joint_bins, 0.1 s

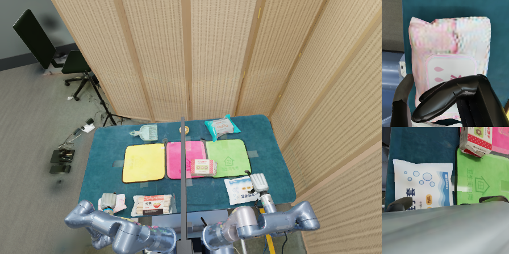R joints 3 -69 0 -95 -91 84 -9, 284 -367 127, 32 46 -83, 93 2 37, 104, tips -13 66 140, -17 158 142, -28 81 97, -43 83 85, -57 80 72. L joints -25 -78 27 -97 46 90 36, 236 470 34, 1 0 -100, 99 11 1, 98, tips 14 67 141, 19 154 143, 37 80 103, 46 81 82, 59 86 68. Camera -122 -18 1328, 57 -2 -82, -7 -100 -2

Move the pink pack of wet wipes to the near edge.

128 128 128 128 128 128 128 255 128 128 128 128 128 128 128 128 128 128 128 128 128 128 128 131 124 130 137 132 128 125 199 128 128 128 128 128 128 128 128 128 128 128 128 128 128 128
